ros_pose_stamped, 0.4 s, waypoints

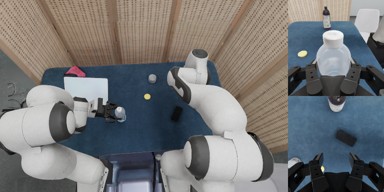R 419 -291 254, -1 1 -100, -100 -5 1, 56. L 316 86 153, 5 -90 -42, -100 -5 0, 56. Camera -82 -31 1149, 46 -3 -89, -2 -100 2
right_pose: {position: {x: 0.4188, y: -0.2907, z: 0.2537}, orientation: {x: -0.723, y: 0.691, z: 0.005, w: 0.001}}
right_gripper: {position: 0.0561}
left_pose: {position: {x: 0.3157, y: 0.0865, z: 0.1534}, orientation: {x: 0.613, y: -0.580, z: 0.389, w: 0.370}}
left_gripper: {position: 0.0562}

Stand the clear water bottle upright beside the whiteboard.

right_pose: {position: {x: 0.4225, y: -0.3820, z: 0.2447}, orientation: {x: -0.724, y: 0.690, z: 0.004, w: -0.001}}
right_gripper: {position: 0.0563}
left_pose: {position: {x: 0.2664, y: 0.1671, z: 0.1466}, orientation: {x: 0.611, y: -0.580, z: 0.389, w: 0.373}}
left_gripper: {position: 0.0162}
